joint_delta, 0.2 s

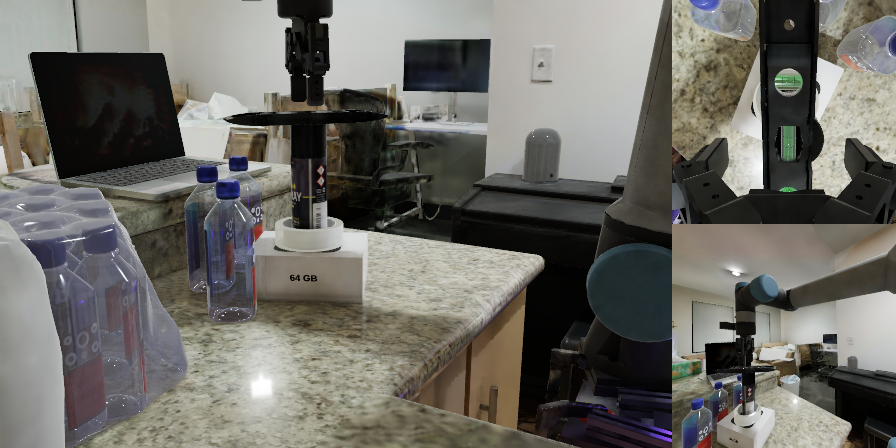R joints -196 -96 92 -87 -90 -45, 470 1 275, 0 -1 -100, 48 -88 0, 81. Camera 246 921 325, 19 -95 -24, -98 -19 0

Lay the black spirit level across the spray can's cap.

R500503459538500500503
